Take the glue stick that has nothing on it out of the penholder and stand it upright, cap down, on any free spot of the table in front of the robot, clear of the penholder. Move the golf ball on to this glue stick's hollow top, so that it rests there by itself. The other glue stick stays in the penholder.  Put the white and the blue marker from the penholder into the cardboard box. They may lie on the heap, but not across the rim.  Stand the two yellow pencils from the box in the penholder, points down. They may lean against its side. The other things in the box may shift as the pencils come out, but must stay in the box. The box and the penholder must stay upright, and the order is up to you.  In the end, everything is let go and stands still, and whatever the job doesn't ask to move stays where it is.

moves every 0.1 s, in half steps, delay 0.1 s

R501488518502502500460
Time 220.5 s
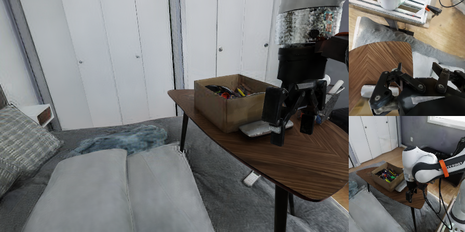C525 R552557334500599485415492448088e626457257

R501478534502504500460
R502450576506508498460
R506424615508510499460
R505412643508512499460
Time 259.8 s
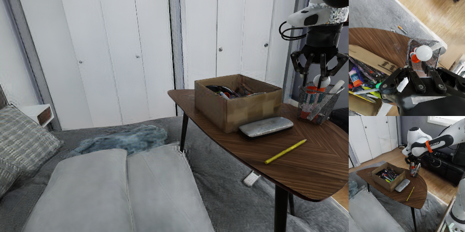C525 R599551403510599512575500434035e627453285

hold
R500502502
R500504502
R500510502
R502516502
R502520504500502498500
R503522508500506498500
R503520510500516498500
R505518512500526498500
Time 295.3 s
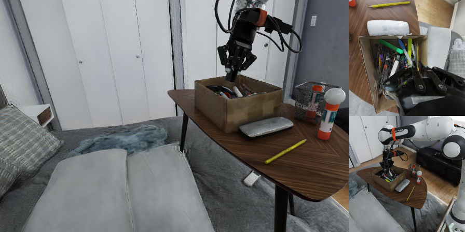C525 R539549411473591468410465475013e601466322

R448490606483486515500
R447474614505494510500
R459466595514500505500
R476488558508502499500
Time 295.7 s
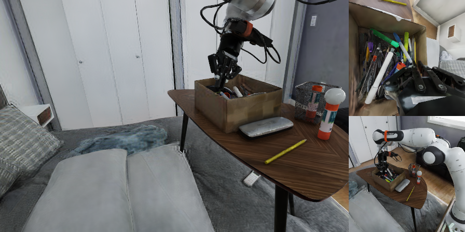C525 R531553419469582452417452472013e596484342

R489510539502506494500
R498522530501508492500
R502524524499508492500
R503520520499508492500
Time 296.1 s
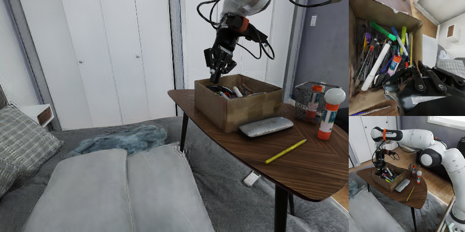C525 R529550423468583453418451469013e594488345

R505514518501508492500
R505512518501508492500
R505512514501508492500
R505510512501506492500
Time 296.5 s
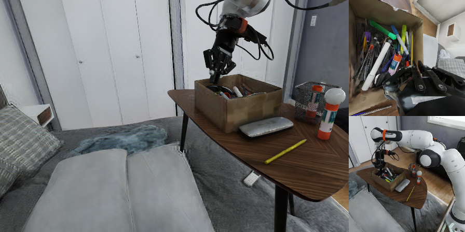C525 R528551424468583453417452471013e594490346

R505508508500502494500
R506506504
hold
hold
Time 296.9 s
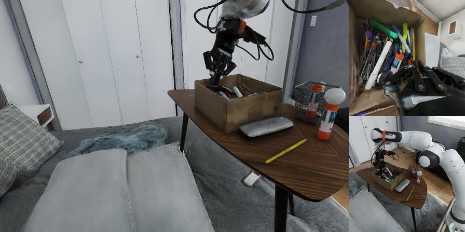C525 R529553425469583454416454473013e594491347

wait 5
R496506498
R492514497
R484532495500498500500
R476548494
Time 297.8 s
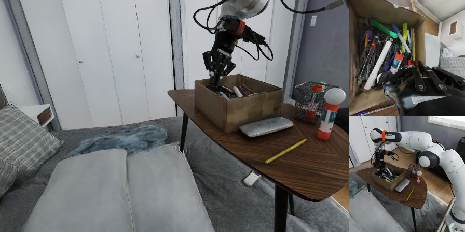C525 R529553425470583454416454472013e593492347

R474554496
R476552498
R480546501
R484538501
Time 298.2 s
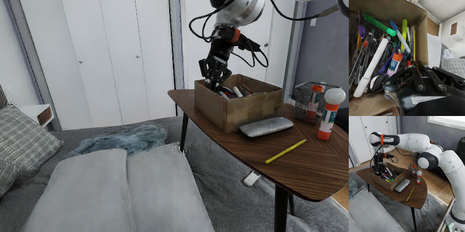C525 R525559423471583452416455472013e592494347

R488530501
R492524503
R494518504
R496514506
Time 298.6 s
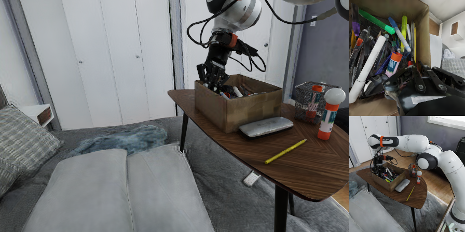C525 R524562423471583452415455472013e591494348

R496514506
R496514506
R496514506
R496514504
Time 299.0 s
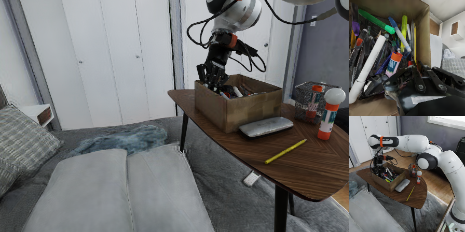C525 R524563423471583452415455472013e591494348

R496512504
R496510504
R496510504504498502487
R496508504504498502487
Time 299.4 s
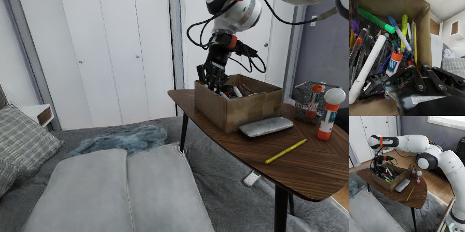C525 R524563423471583453415455472012e591494347

R496508502504498502489
R498504500502498502495
R498504498502500502495
R498504498502500500495
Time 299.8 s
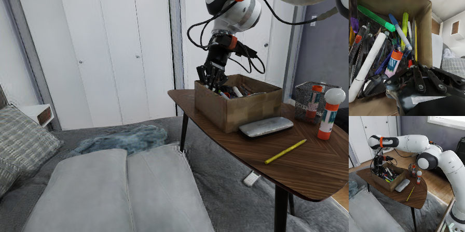C525 R523563424471584453416454471005e591494347

R500504498
R500504498
R500504498
R500504498
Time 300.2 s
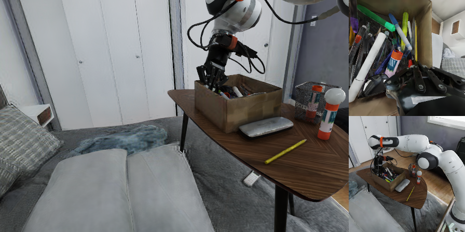C525 R523563424471584454416454471005e591493347

R502502496
R504498494
R509486491
R513474487
R515444487
R519414489
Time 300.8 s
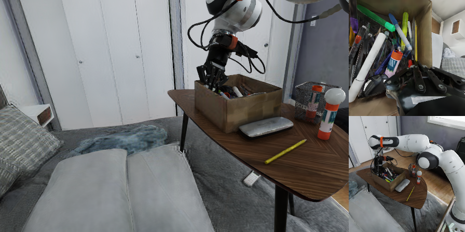C525 R523563424470584455416455471005e591492346

R531376486
R546346481
R562338478507486511495
R572340475520472524495
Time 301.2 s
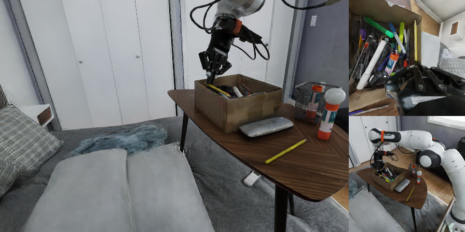C525 R526549423470585456417455468005e593487344

R589356464534456535495
R602370447539446541495
R613382432545444545495
R618390421546442550495
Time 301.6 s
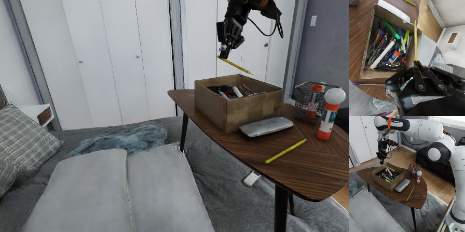C525 R538529423466587466434452443005e600475334

R627400409548442552495
R634406402548440552495
R642412398550440552495
R646416396552442552495
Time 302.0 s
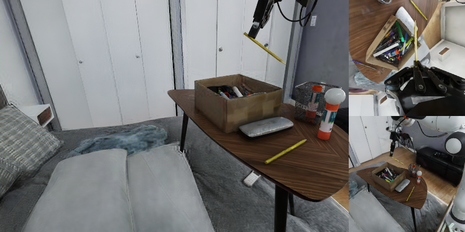C525 R557514415454585475468458415005e610461315

R650428397552442554495
R650436393552440554495
R627474413543448547495
R601508435535456541495
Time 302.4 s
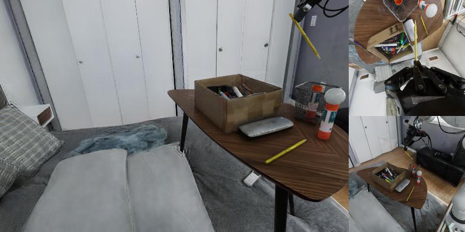C525 R583504404441579482502479402005e617454298

R567546461526466532495
R544570477520470528495
R523560488514478521495
R512544499511484517495
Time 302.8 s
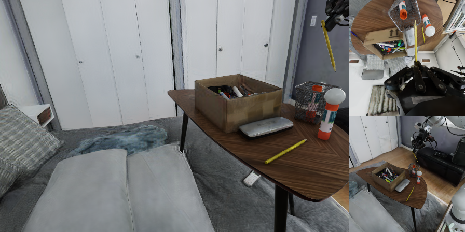C525 R596512397434573482521495402005e619454294

R504516504507492513495
R498496506505496510495
R496484506503498508495
R496480506504498506495
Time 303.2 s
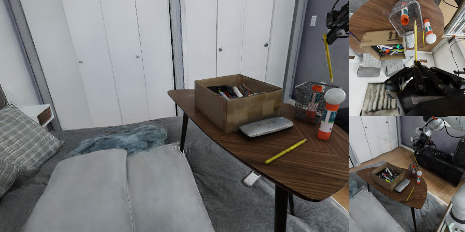C525 R598519397432571480526498403005e620454295

R496480506504500506495
R496480506504500506495
R498480504
R500484502
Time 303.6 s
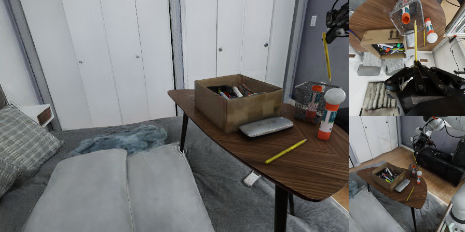C525 R597518398431570481526499403005e620454295

R498488500
R498492498
R496494494
R496498494
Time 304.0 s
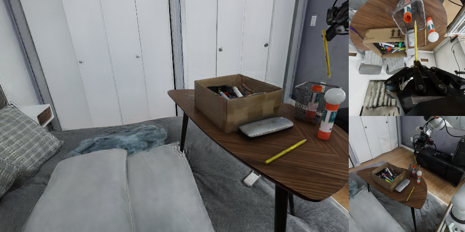C525 R598517398430569482526501403005e620454295

R498500496
hold
hold
hold
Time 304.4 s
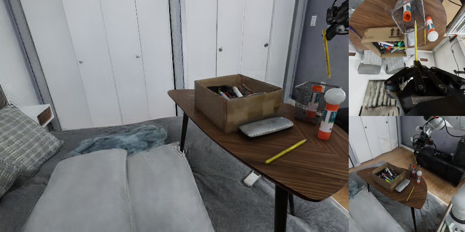C525 R597516398430569481526500404005e620454295

hold
R500508498
R502518498498500502495
R502542496
R502568496
R502594498
R502610504
R502614506
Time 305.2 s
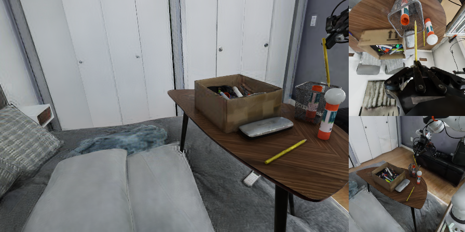C525 R598523396430568480527499404005e620454297

R500610506
R498596506
R496582506
R494566506
